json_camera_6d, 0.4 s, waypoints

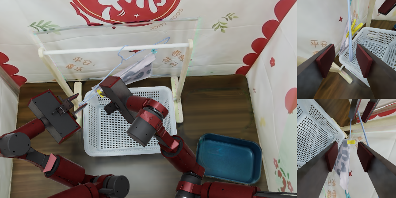R -130 -4 1011, -53 -10 84, -52 -74 -42, 37. L -234 9 1041, 55 -41 73, 64 76 -5, 38. Camera 1251, 0 -36 -93
{"right": {"position": [-0.130, -0.004, 1.011], "rotation": [-0.667, 0.663, -0.340, -0.524, -0.742, -0.419], "gripper": 0.037}, "left": {"position": [-0.234, 0.009, 1.041], "rotation": [0.535, -0.495, -0.685, 0.643, 0.764, -0.049], "gripper": 0.038}}

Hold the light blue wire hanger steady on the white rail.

{"right": {"position": [-0.138, -0.011, 1.019], "rotation": [-0.653, 0.666, -0.361, -0.529, -0.742, -0.412], "gripper": 0.037}, "left": {"position": [-0.224, 0.015, 1.062], "rotation": [0.533, -0.504, -0.680, 0.643, 0.763, -0.062], "gripper": 0.000}}
